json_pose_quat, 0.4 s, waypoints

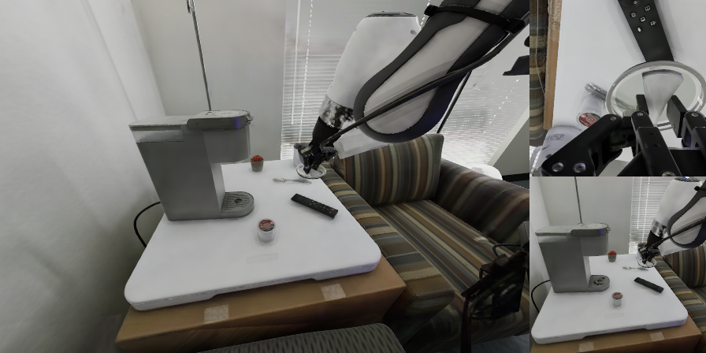R 644 2 135, 35 -12 -93, 28 96 -2, 25. Camera 393 409 375, 65 -57 -50, -67 -75 -2
{"arm": {"position": [0.644, 0.002, 0.135], "rotation": [0.185, 0.139, 0.972, -0.034], "gripper": 0.025}}

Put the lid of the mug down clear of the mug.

{"arm": {"position": [0.551, 0.099, 0.124], "rotation": [0.189, 0.092, 0.977, -0.019], "gripper": 0.000}}
